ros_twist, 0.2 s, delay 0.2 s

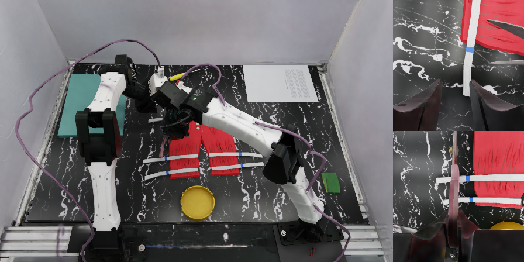R 305 116 159, 38 24 -89, -12 -94 -31, 9. L 484 168 82, 10 -71 -70, -100 -8 -6, 34. Camera -171 92 945, 52 -7 -85, -10 -100 2

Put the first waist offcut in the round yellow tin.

right_twist: {linear: {x: 0.013, y: 0.000, z: -0.028}, angular: {x: 0.01, y: 0.00, z: 0.01}}
right_gripper: {position: 0.000}
left_twist: {linear: {x: -0.002, y: -0.001, z: -0.027}, angular: {x: 0.02, y: 0.01, z: 0.00}}
left_gripper: {position: 0.035}
